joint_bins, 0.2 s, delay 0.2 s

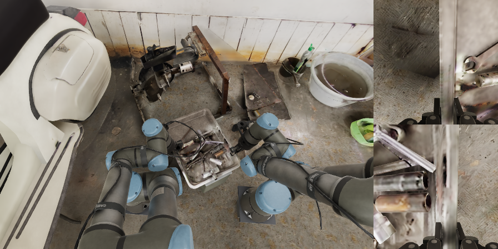R joints -54 -75 -156 -35 105 6, 244 -183 221, -6 26 -96, 49 -83 -25, 17. L joints -77 -55 -160 -56 75 -15, 217 122 229, 7 -26 -96, 47 -85 26, 16. Camera -161 48 1202, 49 2 -87, 7 -100 1

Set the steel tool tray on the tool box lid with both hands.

129 127 127 130 128 129 0 130 129 127 128 128 130 0
